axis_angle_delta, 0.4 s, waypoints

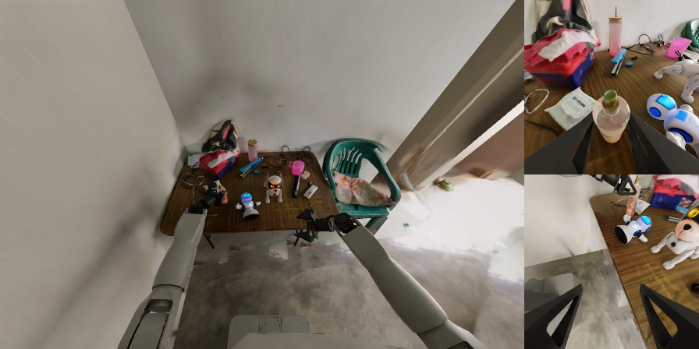R 493 -121 147, 22 79 -58, 96 -27 0, 89. L 720 299 121, 87 -32 -39, -35 -94 0, 46. Base. Camera 158 58 865, 69 -1 -73, 0 -100 1

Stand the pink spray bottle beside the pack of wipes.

right position: 0.0 0.0 0.0; rotation: 0.83 0.09 0.55 0.1; gripper: 9.0
left position: 0.0 0.2 -1.3; rotation: 0.58 -0.23 -0.78 0.4; gripper: 3.4
base: 0.0 0.0 0.0
